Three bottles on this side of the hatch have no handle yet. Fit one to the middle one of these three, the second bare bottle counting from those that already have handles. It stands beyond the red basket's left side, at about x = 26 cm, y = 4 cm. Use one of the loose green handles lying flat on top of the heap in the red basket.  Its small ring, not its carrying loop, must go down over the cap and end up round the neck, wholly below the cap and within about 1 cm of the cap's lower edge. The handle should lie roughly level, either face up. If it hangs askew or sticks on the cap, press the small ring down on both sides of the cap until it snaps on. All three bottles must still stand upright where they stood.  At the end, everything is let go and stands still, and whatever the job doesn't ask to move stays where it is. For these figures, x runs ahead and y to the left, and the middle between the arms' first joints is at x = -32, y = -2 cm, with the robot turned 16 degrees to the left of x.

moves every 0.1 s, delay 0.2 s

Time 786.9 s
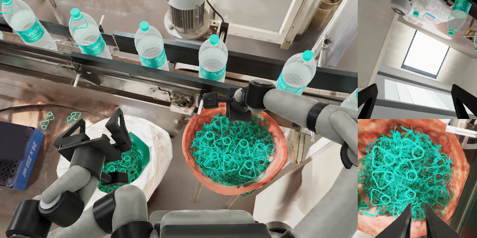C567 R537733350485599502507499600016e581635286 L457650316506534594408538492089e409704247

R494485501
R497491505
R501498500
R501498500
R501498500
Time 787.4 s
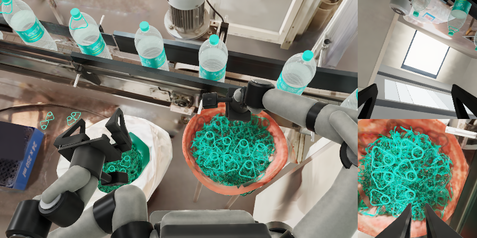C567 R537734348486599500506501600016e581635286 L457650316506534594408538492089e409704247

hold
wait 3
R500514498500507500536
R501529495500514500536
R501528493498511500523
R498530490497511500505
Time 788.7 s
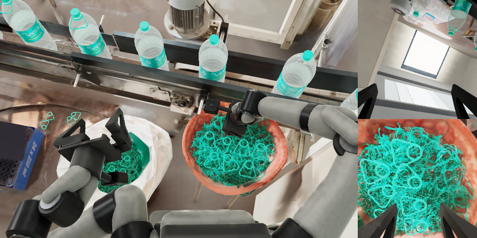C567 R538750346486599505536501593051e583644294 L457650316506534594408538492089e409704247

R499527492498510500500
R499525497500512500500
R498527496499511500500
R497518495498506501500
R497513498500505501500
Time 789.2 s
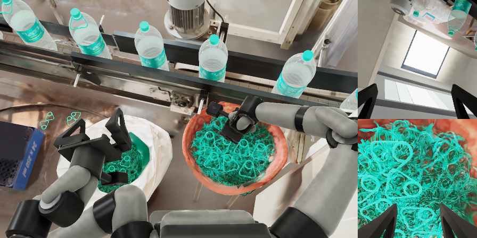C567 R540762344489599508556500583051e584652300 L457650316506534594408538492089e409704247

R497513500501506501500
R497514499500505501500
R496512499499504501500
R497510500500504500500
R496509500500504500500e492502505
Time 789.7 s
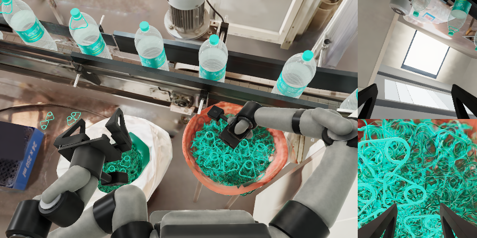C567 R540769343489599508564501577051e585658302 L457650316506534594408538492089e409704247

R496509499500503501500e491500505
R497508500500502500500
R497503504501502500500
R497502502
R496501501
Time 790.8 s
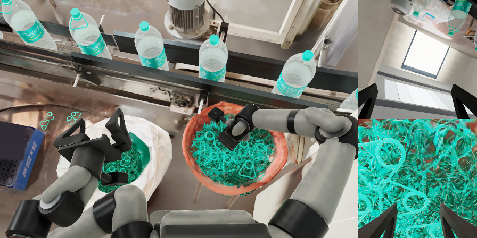C567 R540773343490599509569501572051e582660304 L457650316506534594408538492089e409704247

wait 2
R498502500
R496504501
R496507500
R498507500
R500506499e492498503
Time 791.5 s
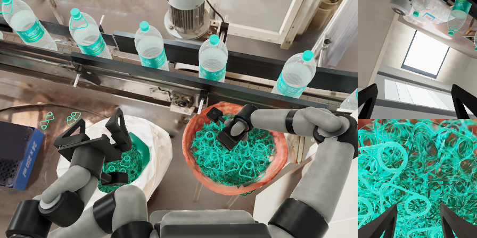C567 R539774343490599509569501572051e582661305 L457650316506534594408538492089e409704247

R501505500e491496503
R501503499500499499466
R501502500500500500466
R500502497499500500478
R499502496499499500480
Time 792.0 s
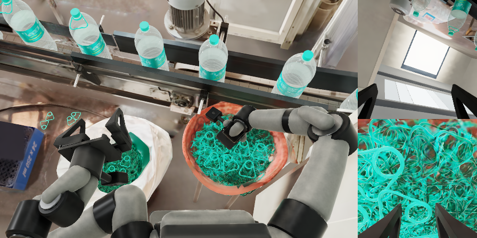C567 R538776344490599510570499572039e579660306 L457650316506534594408538492089e409704247

R499480497499499500480
R499458498499499500480
R501441503e498454477
R505438512e497454474
R504440509
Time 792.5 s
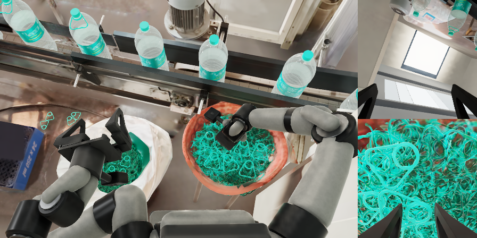C567 R537767342489599508569502573038e579655303 L457650316506534594408538492089e409704247

R502442507
R501441511
R501442513
R501444514
R502443517
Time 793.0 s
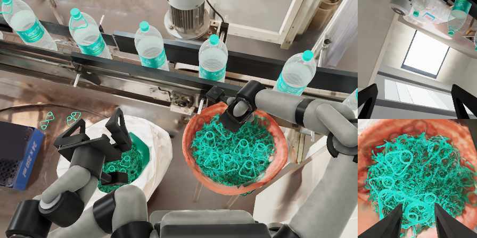C567 R537740346489599508568501573038e578638292 L457650316506534594408538492089e409704247

R501444520502497501490
R501445522503494502490
R502448525503489504490
R501449527504486506490
R500453532504484507490
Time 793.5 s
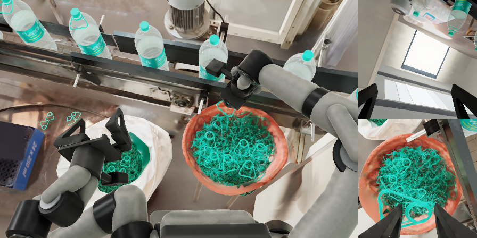C567 R535714355485599509562503578038e575630286 L457650316506534594408538492089e409704247

R499455535504484507490
R497460540504484506490
R494466541504483506490
R493479538502485506490
R496489535501487505490
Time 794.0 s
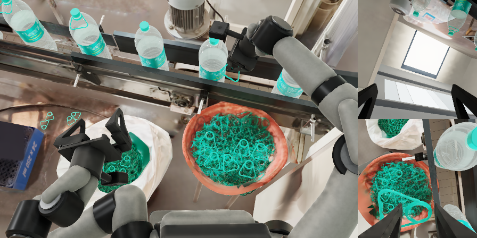C567 R534690373471595510538502593038e573629286 L457650316506534594408538492089e409704247

R495494532501489504490
R495499530501489504490
R495503526501491503490
R497507522500493503490
R497506517500494502490
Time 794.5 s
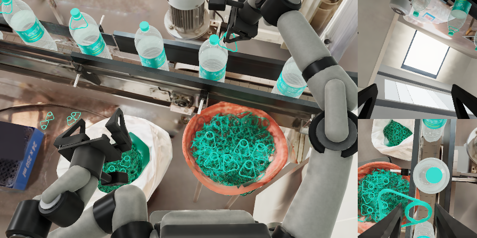C567 R531683390461592506516500599038e567635298 L457650316506534594408538492089e409704247

R497504514500495502490
R498503509500496501490
R497506503
R497507500
R497507500
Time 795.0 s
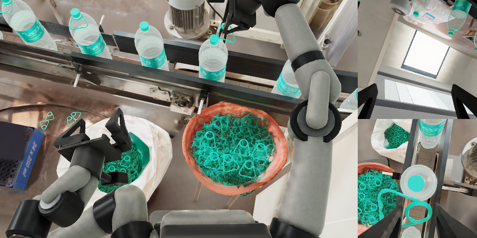C567 R530685398457590504508500600038e561641305 L457650316506534594408538492089e409704247

R498508501
R497509500
R497508500
R498505500
R501502501
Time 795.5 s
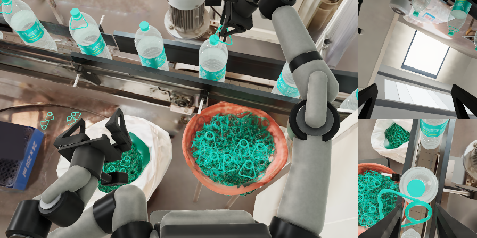C567 R528688398457590503506500600038e561642306 L457650316506534594408538492089e409704247

hold
hold
hold
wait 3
R498506499
R494511499
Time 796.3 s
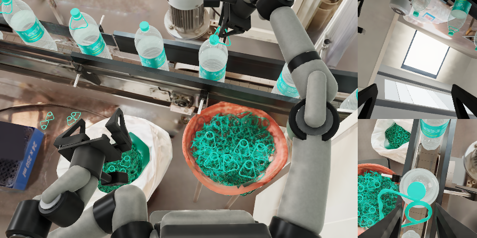C567 R527689398457590503506500600038e561642306 L457650316506534594408538492089e409704247

R491515498
R493515499
R495514499
R497512500
R496508500
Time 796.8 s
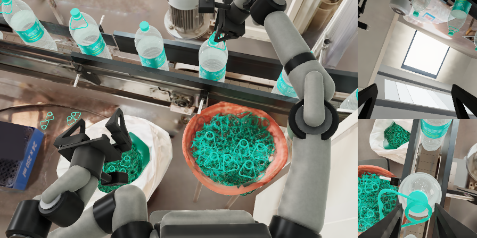C567 R524695397457590503506500600038e561643306 L457650316506534594408538492089e409704247

R494505500
R494505500499501498490
R492506500499500496490
R495508500499499489490
R501508500499500484490
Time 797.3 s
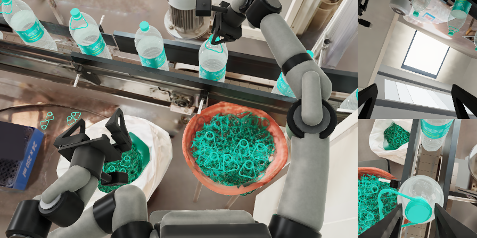C567 R522698397458591503507500600038e560644307 L457650316506534594408538492089e409704247

R500508499499499482490
R501508499499499483490
R500507499498500488490
R500509498498500494490
R500511498
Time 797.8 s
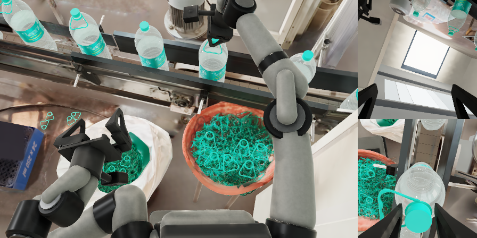C567 R522701398482598502507499600038e550645308 L457650316506534594408538492089e409704247

R501512498
R501510499
R501510498
R501509498
R501509498
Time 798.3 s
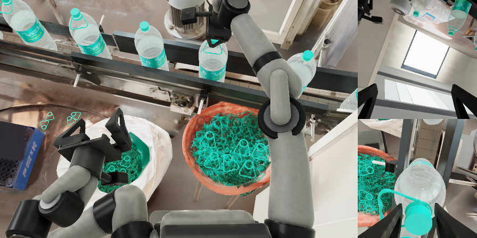C567 R522702398485599502507499600038e548645308 L457650316506534594408538492089e409704247

R501508498
R501507499
R501507499
R501507498
R501507499
R501507499
R501507499
R501507499
R501507499
R501506499
R501507499
R501503499499500500515
R501500499499500500515
R501494499499500500512
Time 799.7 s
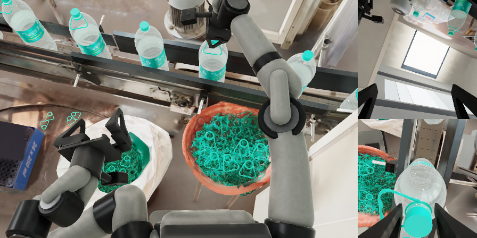C567 R522703398485599502507499600039e548645308 L457650316506534594408538492089e409704247

R499484500
R502475499501499503500
R503469498502499506500
R516466494502500510500
R527467490502500513500
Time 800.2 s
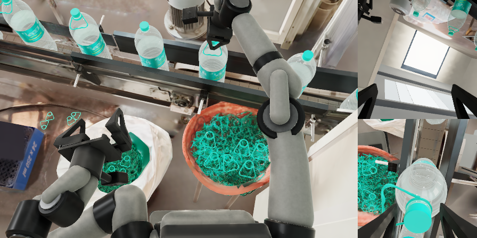C567 R522701397483599500508501600051e549645308 L457650316506534594408538492089e409704247

R528475492502501511500
R524483496503502506500
R513490496502500504500
R505491495502498503500
R507490497502499503500
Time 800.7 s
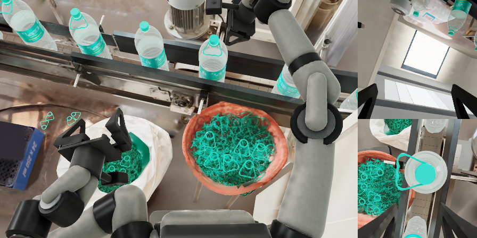C567 R532692394467595501509502600051e562640303 L457650316506534594408538492089e409704247

R509490498502500502500
R508490498502500502500
R506491498502499502500
R505490498502499502500
R503491499
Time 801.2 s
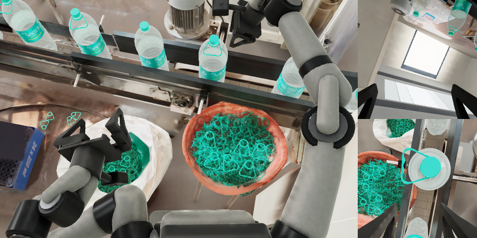C567 R535691392463593501508502600051e566639301 L457650316506534594408538492089e409704247

R500492500
R498493500
R498493500
R498493500
R500494501
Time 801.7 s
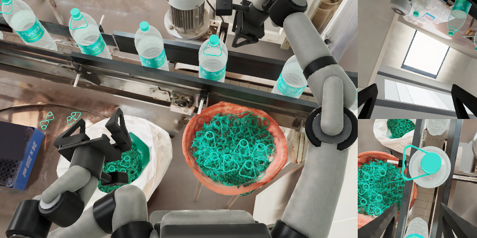C567 R536690391462593501508502600051e568639301 L457650316506534594408538492089e409704247

R501496501
hold
hold
hold
hold
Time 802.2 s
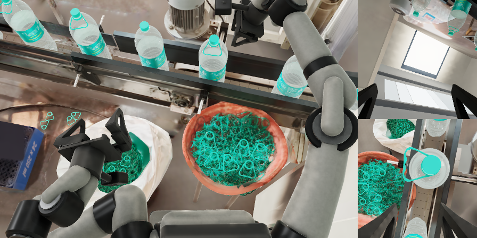C567 R536689391462593502507501600051e568638300 L457650316506534594408538492089e409704247

hold
hold
hold
hold
hold
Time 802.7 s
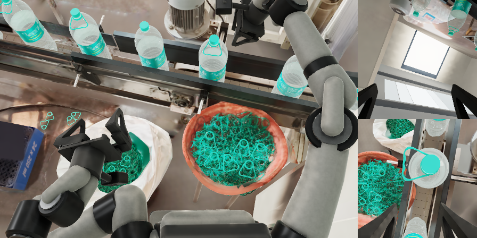C567 R536689392462593502507501600051e568638300 L457650316506534594408538492089e409704247

hold
hold
hold
